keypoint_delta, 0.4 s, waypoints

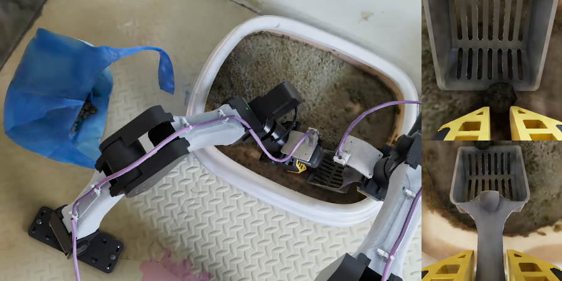R 309 1004 195, -9 99 10, 49 -4 87, 21. L 201 1111 250, 68 63 -38, -47 -2 -88, 11. Camera 1136, 0 97 26, 100 0 0

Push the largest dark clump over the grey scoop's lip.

R500500500510499518490501482 L506498498502496501499495492
